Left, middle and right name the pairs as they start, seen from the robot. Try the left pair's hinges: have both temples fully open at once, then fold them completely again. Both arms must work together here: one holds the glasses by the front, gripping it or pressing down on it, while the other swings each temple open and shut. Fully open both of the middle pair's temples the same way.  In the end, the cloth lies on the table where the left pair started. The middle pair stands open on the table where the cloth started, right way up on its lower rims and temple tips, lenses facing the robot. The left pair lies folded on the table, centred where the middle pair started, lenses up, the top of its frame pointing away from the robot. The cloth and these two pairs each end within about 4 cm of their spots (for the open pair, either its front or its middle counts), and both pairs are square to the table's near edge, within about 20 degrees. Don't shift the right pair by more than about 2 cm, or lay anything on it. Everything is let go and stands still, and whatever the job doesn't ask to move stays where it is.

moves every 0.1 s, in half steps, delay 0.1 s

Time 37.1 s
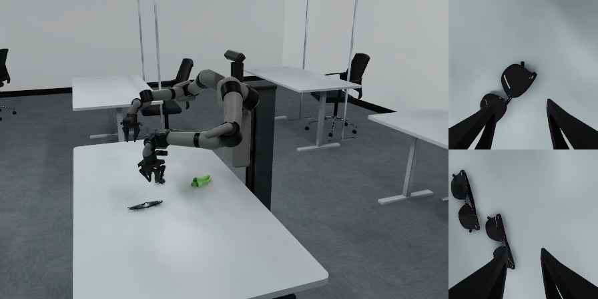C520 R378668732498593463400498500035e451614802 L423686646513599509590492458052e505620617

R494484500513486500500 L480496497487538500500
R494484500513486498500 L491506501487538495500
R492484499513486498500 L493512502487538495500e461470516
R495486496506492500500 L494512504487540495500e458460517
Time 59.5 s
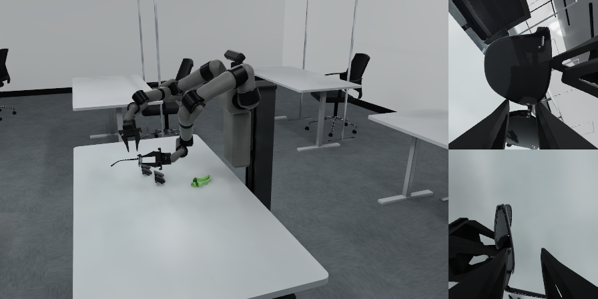C520 R394661676515588454402508483035e434606769 L400673679401501486493410544028e467597655

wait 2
R503502499
R508506496501502503500
R510510495
R510516495
R509520499
R509522499503504499500
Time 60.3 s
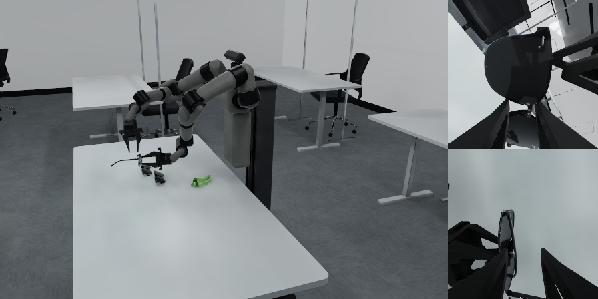C520 R395661674514588454402507483035e434607769 L400673679401501486493410544028e467597655

R507516498
R503514497
R501518496
R501522498
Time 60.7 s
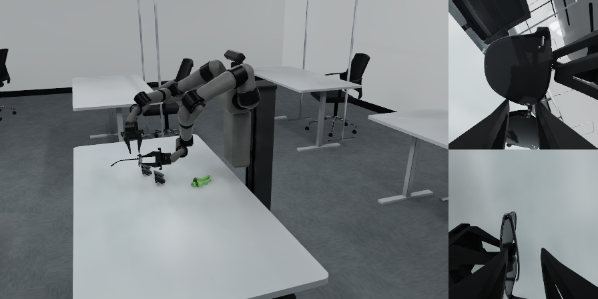C520 R396662673514588455402507483035e434608768 L400673679401501486493410544028e467597655

R499524497
R494524500
R494520500
R494520500
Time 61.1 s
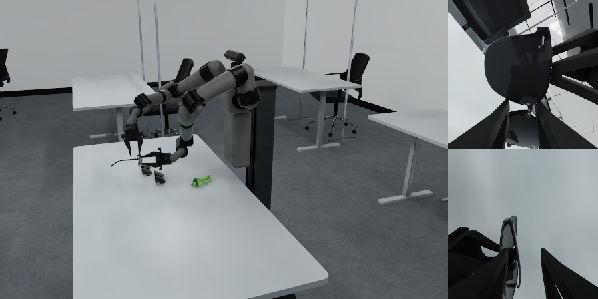C520 R397665672515588455402508483035e434609767 L400673679401501486493410544028e467597655

R490520499
R485518499501496504500
R485514501499488508500
R484508503501482511500
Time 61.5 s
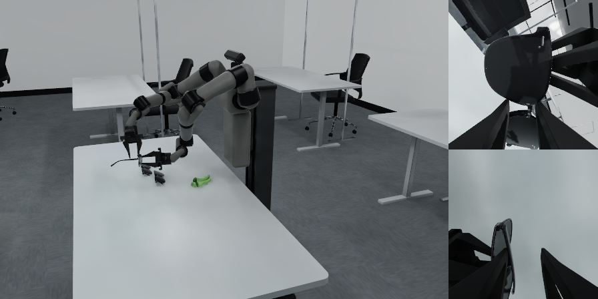C520 R396667671514588454402505480035e434610765 L400673679401501486493410544028e467597655

R482504504502480513500
R479500506502482511500
R478502503501484511500
R478502503501482511500
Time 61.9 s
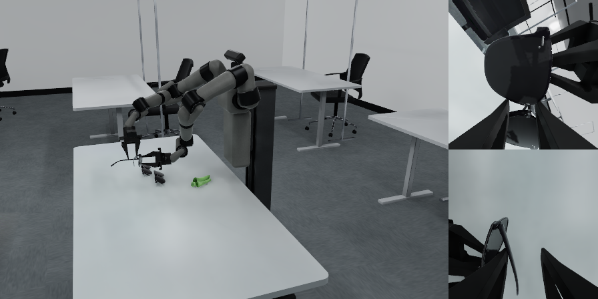C520 R393667670514589456406498466035e434608765 L400673679401501486493410544028e467597655

R483502501501482511500
R484500497501482511500
R484502497501482511500
R484502497501482511500
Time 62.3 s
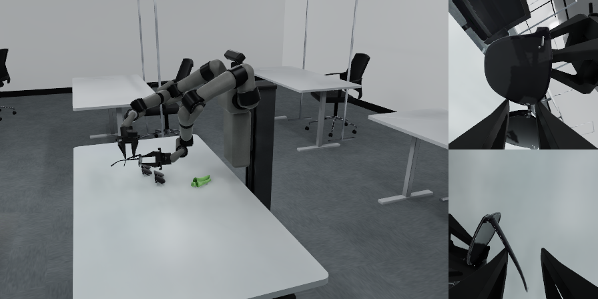C520 R391666669513589457412491453035e434608764 L400673679401501486493410544028e467597655

R488502498502488507500
R491502497502490507500
R490498492499486508500
R490498492499482510500
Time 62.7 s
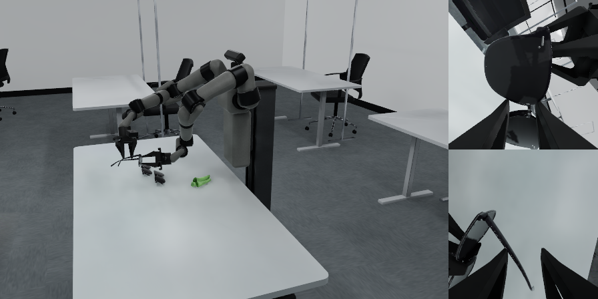C520 R389666667513590458418485444035e434607762 L400673679401501486493410544028e467597655

R491500497499488508500
R491498495502488507500
R490496492501486509500
R491492489499484510500
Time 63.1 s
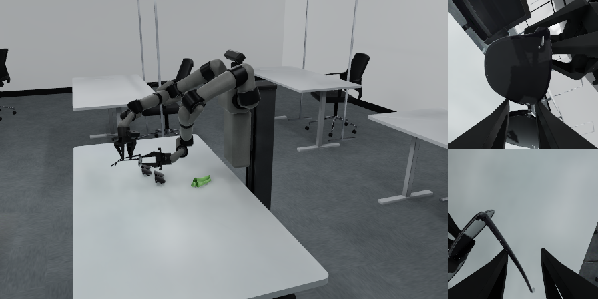C520 R388666665512591460427481434035e433607761 L400673679401501486493410544028e467597655

R492492491499488508500
R492494493499488508500
R491492490499486508500
R491492490499484510500
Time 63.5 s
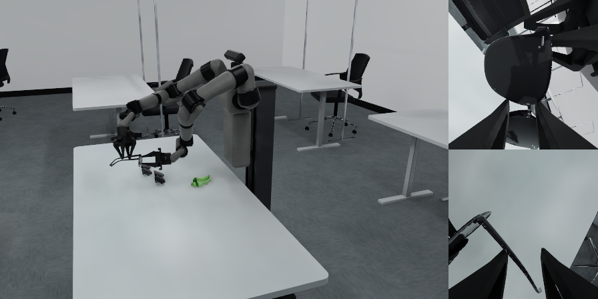C520 R388665663512591460435476428035e433607759 L400673679401501486493410544028e467597655

R492494493499488508500
R494494492499488508500
R492492491499486508500
R492492491499488508500
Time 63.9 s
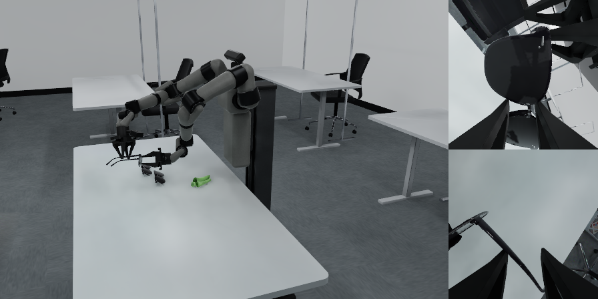C520 R388664661511591461445472421035e433606757 L400673679401501486493410544028e467597655

R493494496501494504500
R493496496
R493496496
R493496496
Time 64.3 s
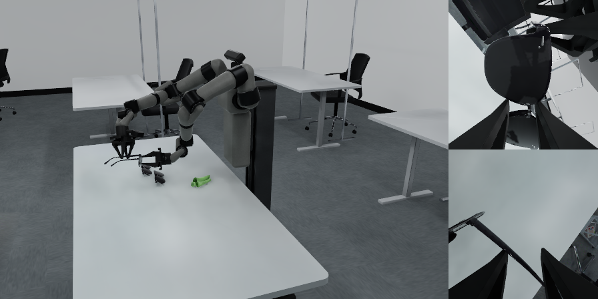C520 R388663659511592461450471419035e433606755 L400673679401501486493410544028e467597655

R493494496
R493494496
R493494496
R493496496
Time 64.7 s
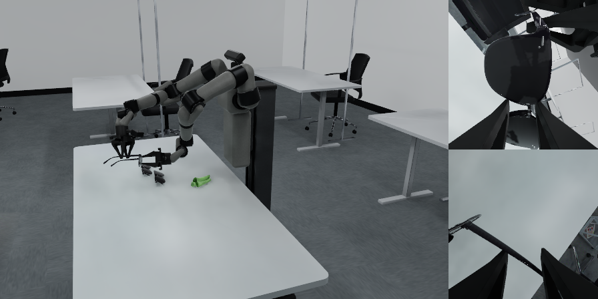C520 R388662658511592461450471418035e433606754 L400673679401501486493410544028e467597655

R494494494
R494492492
R497490490
R497490490
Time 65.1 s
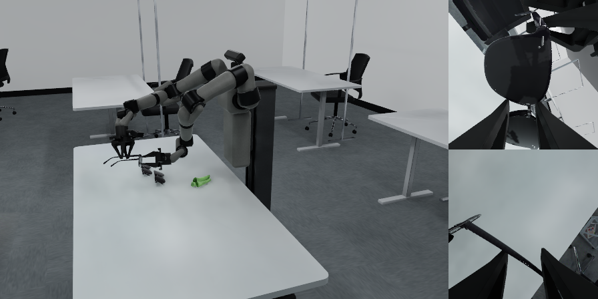C520 R388662658511592462450472418035e433606753 L400673679401501485493410544028e467597655

R498488489
R500500500500500500500
hold
hold
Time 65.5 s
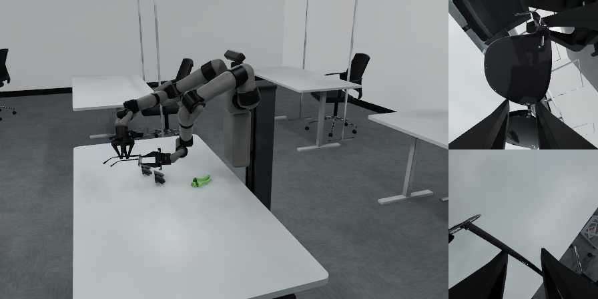C520 R388662657511592462449472418035e433606753 L400673678401501485493410544028e467597655

hold
R493476508
R490452518497504501500
R492444491498518495500
R488456466500532487500
R499502460502534482500
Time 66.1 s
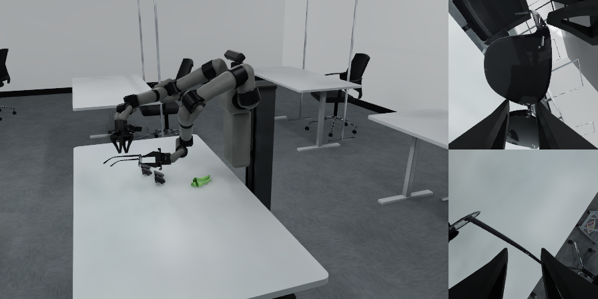C520 R387655657509592461442473423035e433603753 L400673679401501485493410544028e467597655

R505534466500534481500
R494538498501530484500
R486534523501524485500
R480526533500522487500
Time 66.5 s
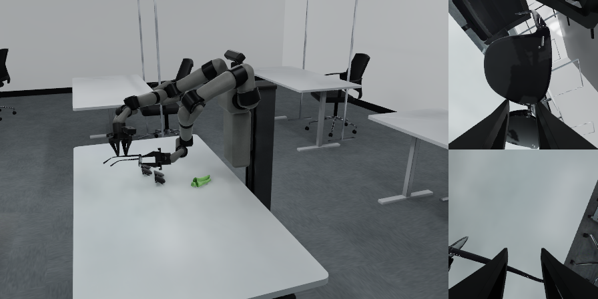C520 R387658652512591459426481435035e433605748 L400673679401501486493410544028e467597655

R476526540501522490500
R482522540501524490500
R490518535501522490500
R495518532501520492500
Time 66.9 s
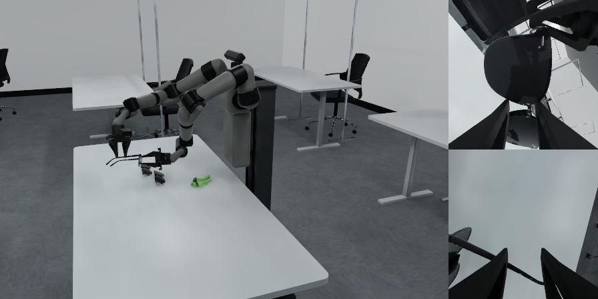C520 R385661658513590459417487446035e433606751 L400673679401501486493410544028e467597655

R495520534501522490500
R499522535501522490500
R503524535501522490500
R507522534501522490500
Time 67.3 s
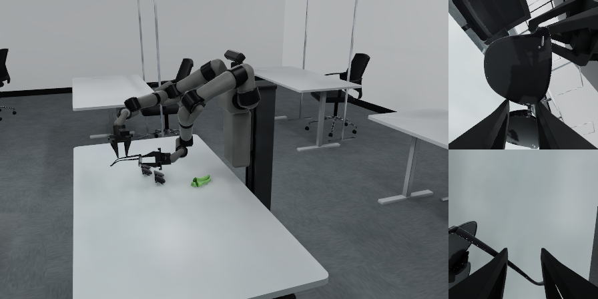C520 R385663663513589457410493457035e433607756 L400673679401501486493410544028e467597655

R509524535501522490500
R512522534501520490500
R517520531502520488500
R518520529504522489500
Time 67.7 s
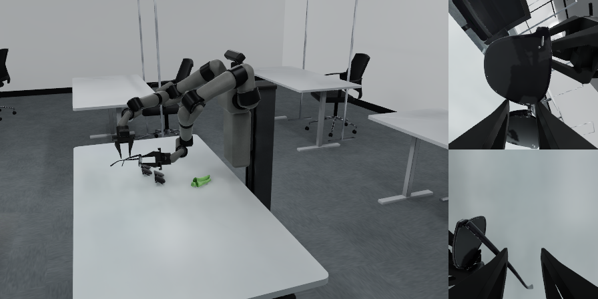C520 R387666668514589455405499470035e433609760 L400673679401501486493410544028e467597655

R518518527503522491500
R523516525501518492500
R528514524501516492500
R500492523502512494500
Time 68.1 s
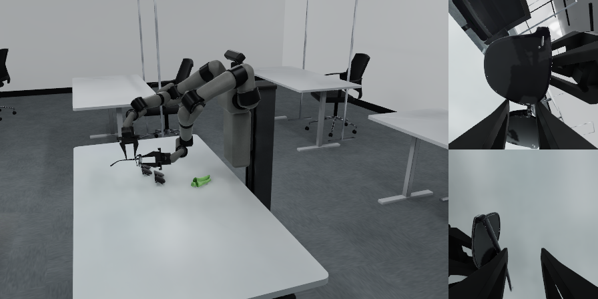C520 R392668672514588455402506481035e434610764 L400673679401501486493410544028e467597655

R474468521501506496500
R465476535502510494500
R460490548502516494500
R473518561503520491500
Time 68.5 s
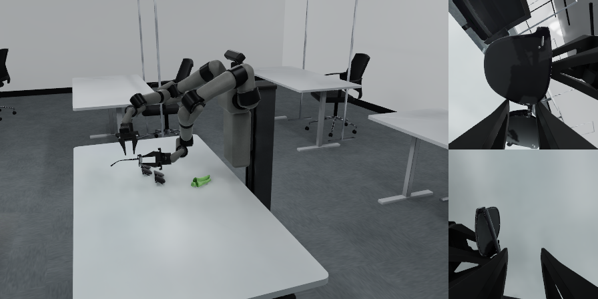C520 R389663675514588454401508486035e434609767 L400673679401501486493410544028e467597655

R479532567504522489500
R481540568502524488500
R483536564502522488500
R483532562504522489500
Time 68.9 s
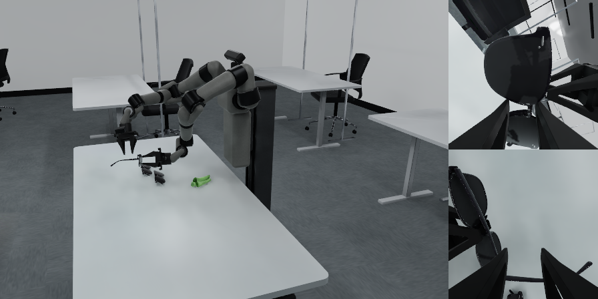C520 R386668686514587453401515499035e435610772 L400673679401501486493410544028e467597655

R481532561504522489500
R481536563503524491500e512524527
R479538569503524491500e512524527
R484546564504522489500
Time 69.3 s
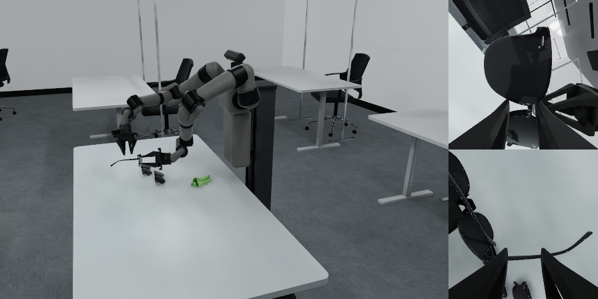C520 R382672696514586451403522512035e437613776 L400673679401501486493410544028e467597655

R486546554503520491500
R491552527503514492500
R498564506504508495500
R498532468501494503500
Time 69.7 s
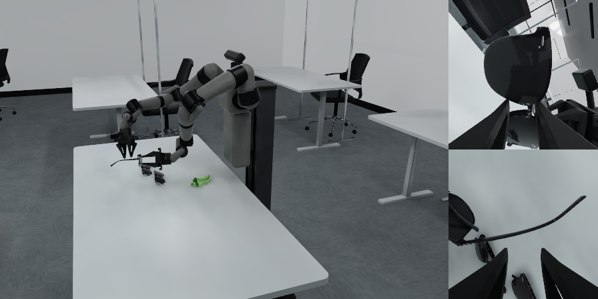C520 R380680703513586451406527522035e438616778 L400673679401501486493410544028e467597655

R497492440499482510500
R495478454499486508500
R498472461499486510500
R507480467501480511500
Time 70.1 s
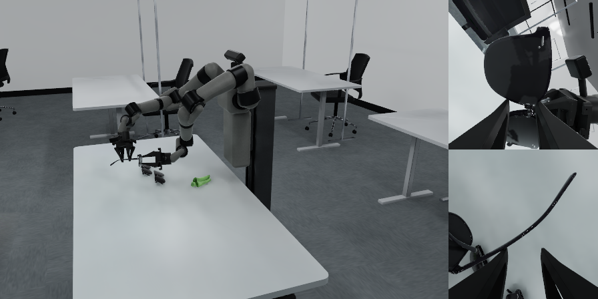C520 R379680694513587452403522514035e437617772 L400673679401501486493410544028e467597655

R524482462501476511500
R531472451498474512500
R539476460497474514500
R543482472500474513500
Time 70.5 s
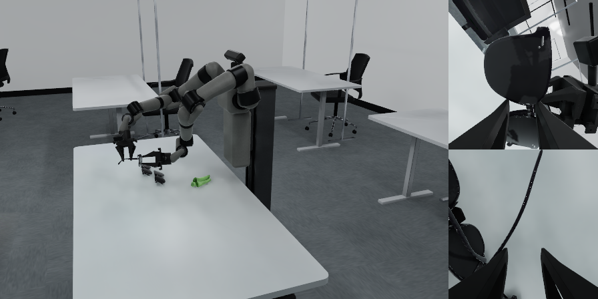C520 R384676687513587453401514498035e436615771 L400673679401501486493410544028e467597655

R540490488501482511500
R526494505501490509500
R509498510
R503504510
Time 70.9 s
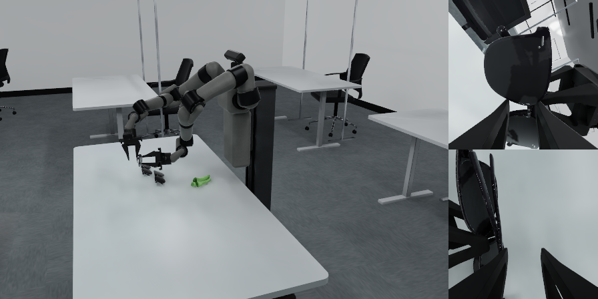C520 R391673683513588454401507485035e437614773 L400673679401501486493410544028e467597655

R486494516
R471482524
R487462519
R509446510
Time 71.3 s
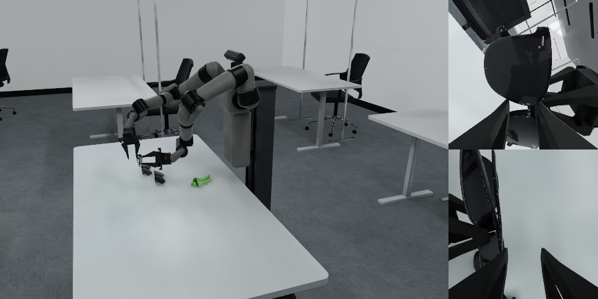C520 R390672685514588455402508484035e437612774 L400673679401501486493410544028e467597655

R528438499
R526438498
R509462503
R494484504
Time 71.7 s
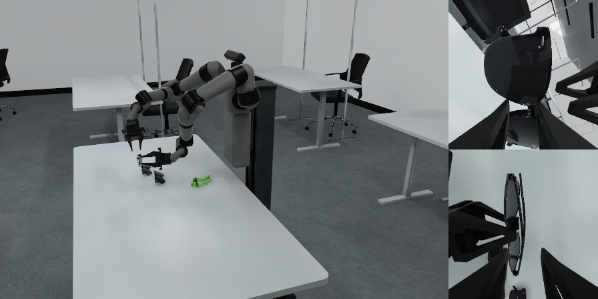C520 R396661684515588455402508483035e437608777 L400673679401501486493410544028e467597655

R492498506
R492500506
R492498506
R492500506
R494498504
R497498503
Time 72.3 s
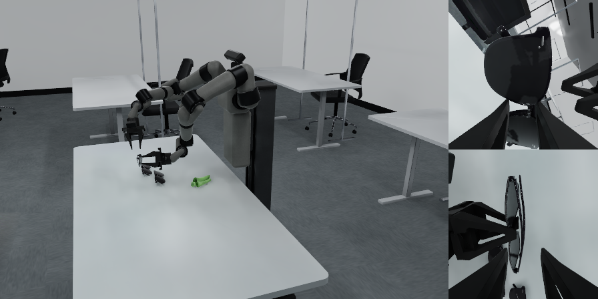C520 R395660684514588455402508484035e437607777 L400673679401501486493410544028e467597655

hold
hold
hold
L510500484508492490500
L522500467515482480500
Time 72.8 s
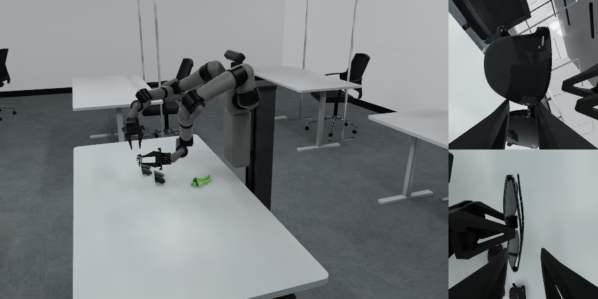C520 R395660685514588455401507485035e437607777 L401673679401502485491410543028e468596655

L529498459521478475500
L526494456520476477500
R507492517505496504500 L528498455520476477500
R512486532510490508500 L527498458520478477500
